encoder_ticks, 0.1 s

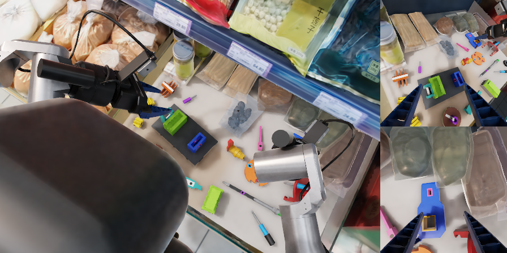R joints -27 -39 29 -103 -14 82 -43, 448 -263 58, 47 -18 -86, -16 -98 12, 70. L joints -15 77 -34 -138 45 35 46, 338 121 183, 51 -55 -66, -50 -81 30, 72. Camera 112 -112 886, 28 18 -94, 54 -84 0
1745,1605,2374,881,1886,2982,1562,70,1876,2922,1655,473,2558,2443,2576,72

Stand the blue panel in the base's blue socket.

1638,1669,2431,988,1871,3063,1516,69,1802,2901,1595,481,2653,2438,2636,70
